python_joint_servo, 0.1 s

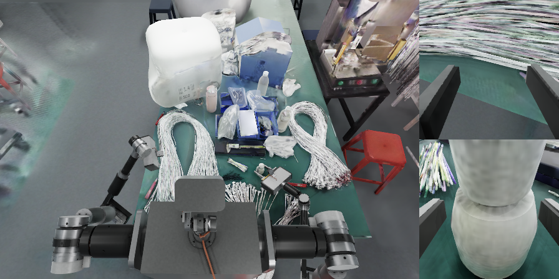R joints 86 -80 -76 -83 81 54 -86, 485 -307 31, 72 60 -34, 64 -77 0, 59. L joints -110 -86 127 -122 -16 119 32, 471 254 161, 22 -14 -97, -96 -23 -18, 44. Camera -147 -21 1301, 55 0 -84, 1 -100 0
right.servo_j([1.507, -1.404, -1.333, -1.452, 1.422, 0.944, -1.494])
right.gripper.move(0.059)
left.servo_j([-1.915, -1.497, 2.209, -2.121, -0.279, 2.082, 0.553])
left.gripper.move(0.044)

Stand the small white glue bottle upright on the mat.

right.servo_j([1.507, -1.404, -1.333, -1.452, 1.422, 0.943, -1.494])
right.gripper.move(0.040)
